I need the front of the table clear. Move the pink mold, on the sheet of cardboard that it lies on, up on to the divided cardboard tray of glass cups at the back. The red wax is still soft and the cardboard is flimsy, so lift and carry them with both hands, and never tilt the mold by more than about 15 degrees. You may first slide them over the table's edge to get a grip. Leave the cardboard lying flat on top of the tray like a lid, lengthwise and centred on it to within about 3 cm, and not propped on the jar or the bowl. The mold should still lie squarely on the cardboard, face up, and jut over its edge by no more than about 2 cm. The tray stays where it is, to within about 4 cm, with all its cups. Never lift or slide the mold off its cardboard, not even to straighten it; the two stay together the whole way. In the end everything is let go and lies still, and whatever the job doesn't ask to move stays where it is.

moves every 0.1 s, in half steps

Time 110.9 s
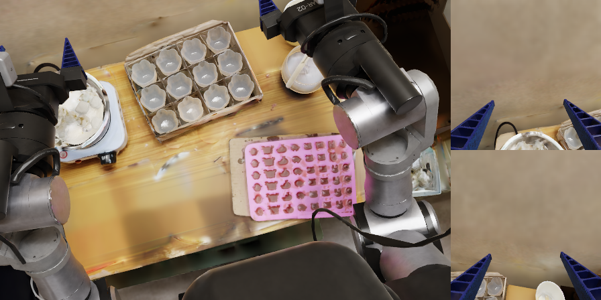C580 R525664352460525588591498541104e571687249 L422668324488528595599500513103e441689211

R503516484489502495500
R509532471479504491500
R509538459472506490500e527484527
R512546454466506488500e535476537
R511546451467504484500
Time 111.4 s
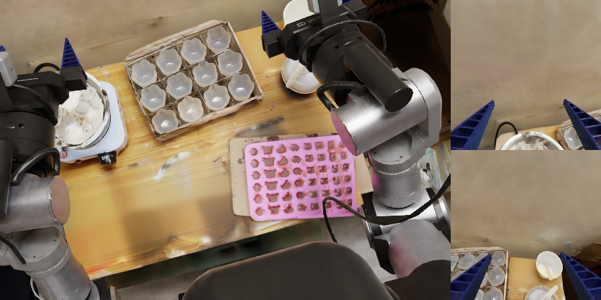C580 R528674342468549581593500537104e575684254 L422668324488528595599500513103e441689211

R511548449466506486500
R511548449468506489500
R511550451468508489500e523478528
R505536466479506493500e537476527
R509536469482504490500
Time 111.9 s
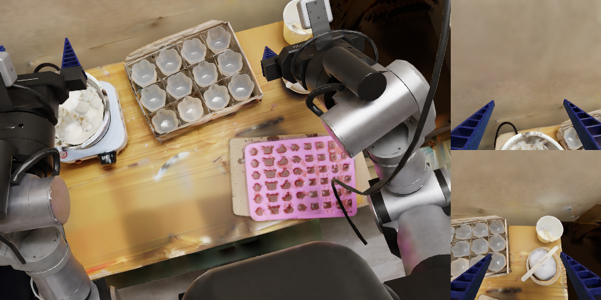C580 R530685331477571567595502531104e578678260 L422668324488528595599500513103e441689211

R508548455477506491500
R514548458478508489500
R510550457481508492500e545462518
R510554455483510492500
R505558452483510494500
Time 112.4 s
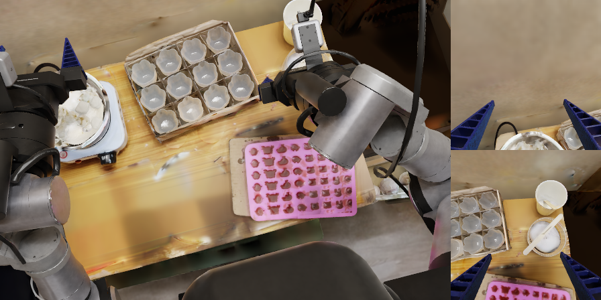C580 R532698319487583554598501522104e591669265 L422668324488528595599500513103e441689211

R504540466489506495500
R507540469489508495500e518484504
R509552461486512497500e516488502
R506560456484510497500
R505542468488506497500
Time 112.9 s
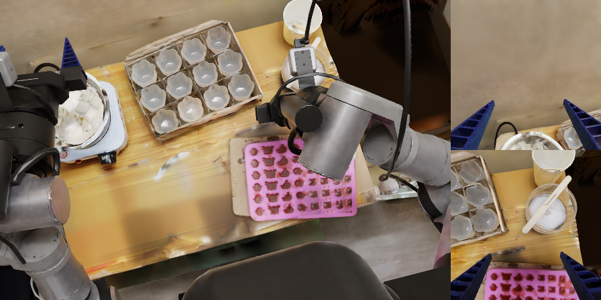C580 R533709311493588546599500514104e593668265 L422668324488528595599500513103e441689211

R505544477484508497500e507490506
R507552477482510496500e508484512
R510552482482506496500
R506542483484504498500
R504524491492504498500
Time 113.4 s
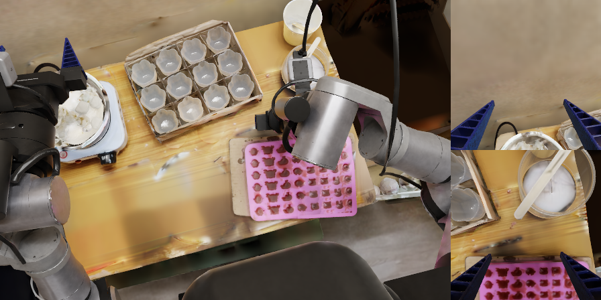C580 R534720306497594534600500508104e594668265 L422668324488528595599500513103e441689211

R502522492492502498500e510474519
R501524494490504500500e513466523
R508520502493504496500
R505518497494502499500
R501516496494500501500e506482512
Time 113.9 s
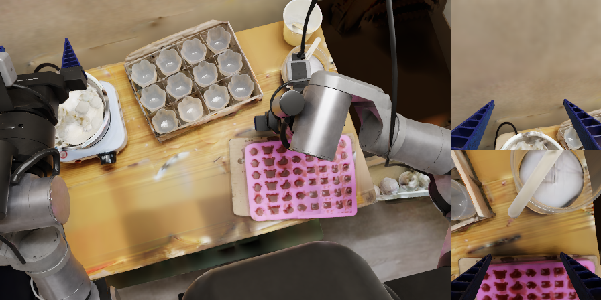C580 R534725304498596527600500506104e595664268 L422668324488528595599500513103e441689211

R501518494492502500500e507476516
R506514501495502497500
R504514499494502499500
R500508498
R498504498e503488507
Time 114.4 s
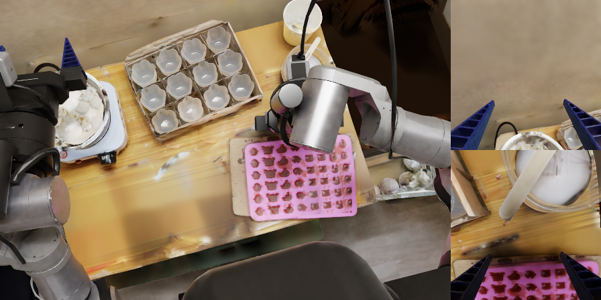C580 R535728304499597522600500504104e595661270 L422668324488528595599500513103e441689211

Re503486507
R504500501
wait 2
R501506496
R501510494
R501512494
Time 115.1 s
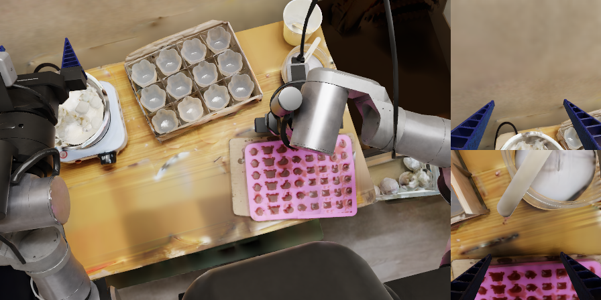C580 R535729303499597522600500504104e596660270 L422668324488528595599500513103e441689211

R499512494
R500512492e505488505
R498512491e505486507
R503510497
R500512498500498500500
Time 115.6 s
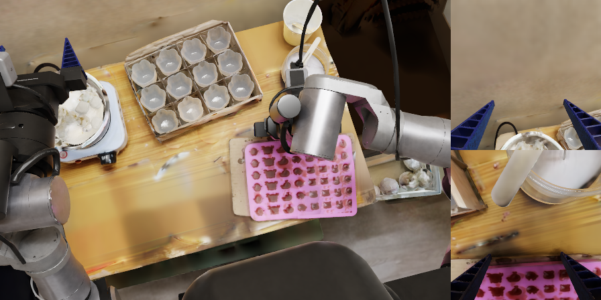C580 R535732301499597522600500505104e597659271 L422668324488528595599500513103e441689211

R502512498
R502512498
R500514500
R500512500
R498510498
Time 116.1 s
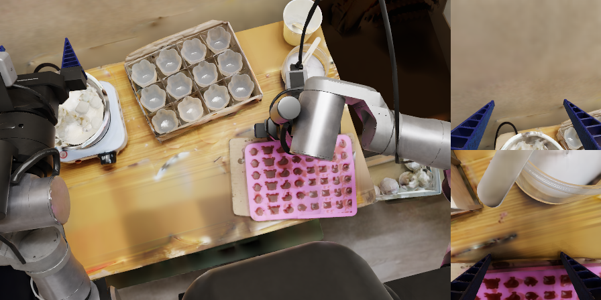C580 R535735302499597522600500505104e597659270 L422668324488528595599500513103e441689211

R498508498
R498508498
R500508500e499494504
R498510500e499494504
R500500500
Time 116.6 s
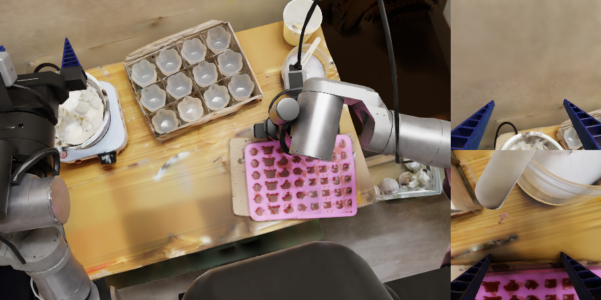C580 R535736302499597523600500505104e596659270 L422668324488528595599500513103e441689211

R500500500
R500498500
hold
hold
hold
R500502490502498500500
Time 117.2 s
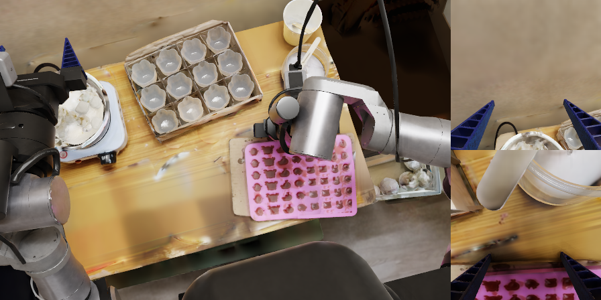C580 R535735302499597523600500505104e596659271 L422668324488528595599500513103e440689211

R499506477502496498500
R495508468500492498500 Le464492488
R489504465498488500500 Le454490484
R486504462498486502500
R486504460498486500500
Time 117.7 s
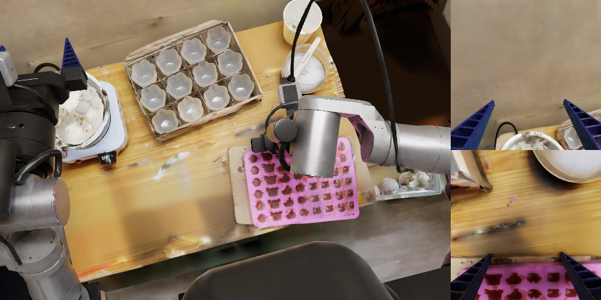C580 R533736295497597524599500514104e597660270 L422668324488528595599500513103e436688209

R488504460498486500500 Le466490488
R488504460498486500500 Le460488487
R488504462498486500500
R486504460498486500500
R486504462498488500500
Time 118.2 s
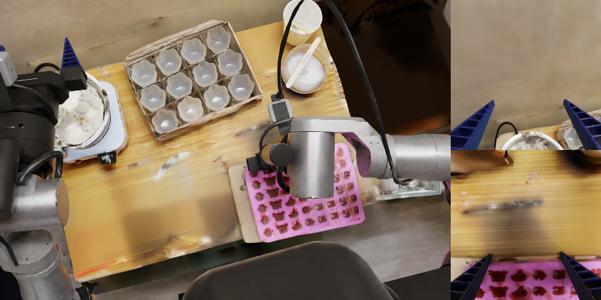C580 R530736288495597524597499525103e597661269 L422668324488528595599500513103e432687208

R487504464498490500500 Le475492492
R490504471498494500500 Le475492492
R493504476
R499490487503488505492e516482503
R500474498508478508492e534466502
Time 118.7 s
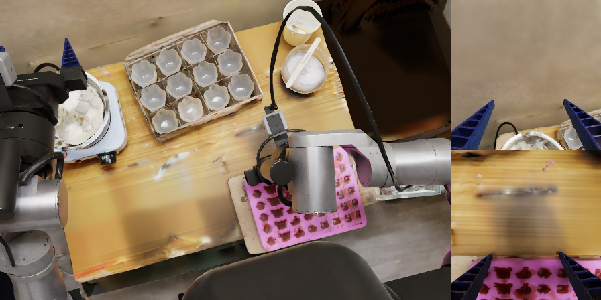C580 R529734283491597525594501533099e598660269 L422668324488528595599500513103e430687206

R508462512514472509485 L506502483503504507500
R505460515518468512489 L514504466505506513500
R511470515521468509486 L520510447508510520491
R513478513521468507491 L525508436509512525491
R510490502509482504495 L515510458503506515494
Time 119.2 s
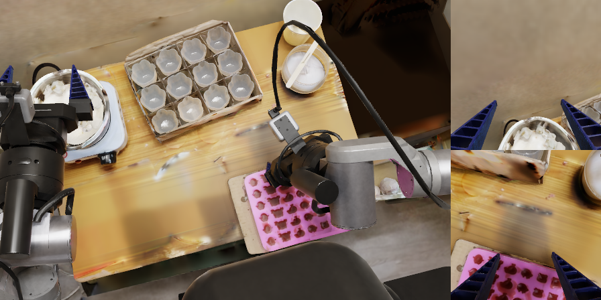C580 R531727287476590535582500557078e610650265 L426669314491522597599514506095e429688191

R513492505512484503491 L517506459505508515493
R514490511520474504492 L523506444509512523494
R516496503512482501500 L516512456505508515500
R514498503510482500492 L518510457505508515493
R514492511518474502492 L523506444507512522493
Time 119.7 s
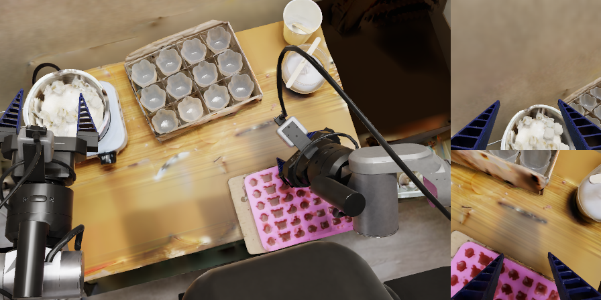C580 R534724291466584542570493571065e617643261 L430670302496514599595530500086e430685174

R517498506512484501495 L517510459503508513500
R516498502512482501492 L517510459505508515494
R517492508520474502493 L525508444509510523494
R518498502512484501500 L518514457503506515500
R517500496512484501493 L520514457503508513493
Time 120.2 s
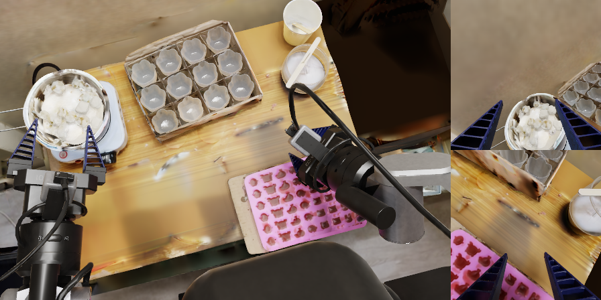C580 R537723292457577547557483580055e623635255 L435672291501508600589545496077e432678156

R521494499520476500493 L527512445507512522494
R524502495513484499500 L518518457503508515500
R523502491513484499495 L520518457503508513494
R525496491520478500495 L527520445506512520494
R525502489515486499500 L520526457501508515500
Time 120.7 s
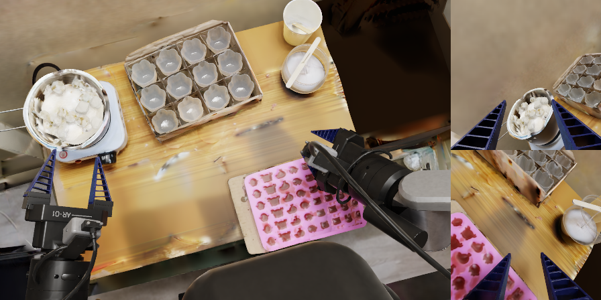C580 R543721292448569550542469585046e628629248 L440675279508503600580560491068e434667142

R526504485515486499495 L520526457503508515493
R527496481522480501500 L526524446508512520494
R529504482515486497500 L520530455503508513500
R530504476515486497500 L522530458503508513494
R530498474523482499500 L528532447506510520494
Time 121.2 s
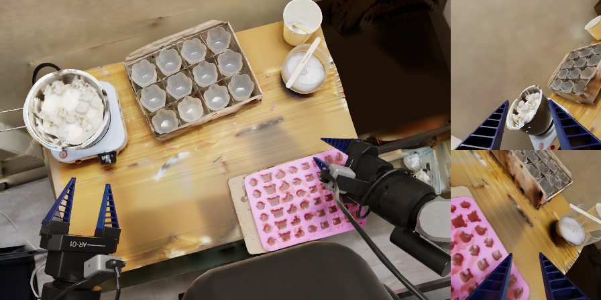C580 R548720288439559554529454584042e630625241 L446680267516498599568573490059e437658135

R533506473515486497500e510494465 L523532454503508515500
R532504474517488498500e509496467 L522534456501508513494
R534500469523486499500 L528536449504510517494
R534506469517490498500 L525538454503508515500
R535506465517490498500 L524540456503508513494
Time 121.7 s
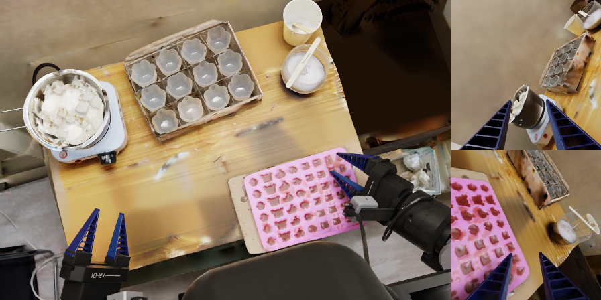C580 R556720281433550555518439577042e632624234 L452688255524497597555583489051e441654131

R535502461523486499500 L529542451507510516495
R535506461519488498500 L524540456503508513500
R535506463519490496500 L524542456503508513495
R536504457523488497500 L529544451504508517495
R533506460519490498500 L526544459503506513500
